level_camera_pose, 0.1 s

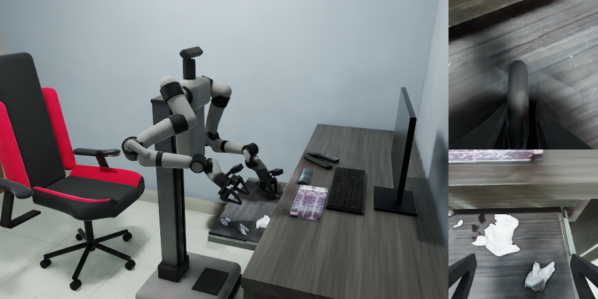R 77 739 1452, 78 54 -32, -38 0 -93, 89. L 239 863 1722, 44 80 -42, -69 -1 -73, 26. Base. Camera 877, 0 34 94, 100 0 0
R519685613578554468462500407089 L560716681544580458431499427026 B500500500

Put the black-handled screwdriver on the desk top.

L560715680544580458431499427000
